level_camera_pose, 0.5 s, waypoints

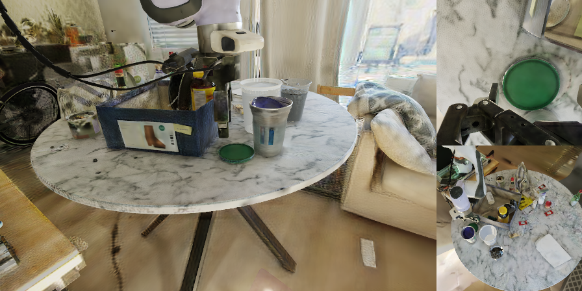R 5 214 496, 1 100 -1, 10 1 99, 88. Camera 280, -2 46 89, 100 5 0
R501554374501600499510501599088

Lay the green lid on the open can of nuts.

R503570375504600499510500599088
